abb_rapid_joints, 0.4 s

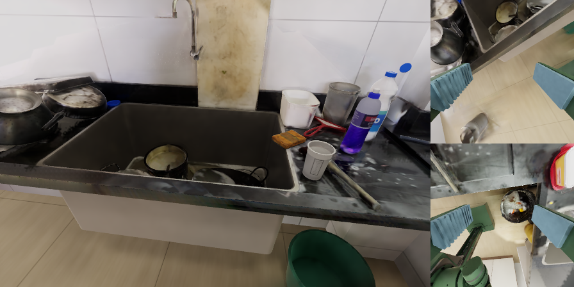R joints 81 50 -68 -77 138 106 23, 389 -580 601, -1 0 -100, -26 -96 1, 86. L joints -23 34 -47 -125 -108 124 -33, 419 466 553, 55 0 -83, -52 -78 -34, 86. Torso joints 539. Base. Camera 136 -2 760, 83 0 -56, 0 -100 1
T_ROB_R: MoveAbsJ [81.2,49.8,-68.3,-76.7,137.6,106.0,22.7], vmax, fine, tool0;
T_ROB_R: g_MoveTo 85.8;
T_ROB_L: MoveAbsJ [-22.5,33.6,-46.9,-124.8,-108.3,123.8,-32.8], vmax, fine, tool0;
T_ROB_L: g_MoveTo 85.8;
Set_torso [539.0];
Set_base [0.0,0.0,0.0];

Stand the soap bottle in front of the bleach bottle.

Set_base [19.7,1.8,0.6];
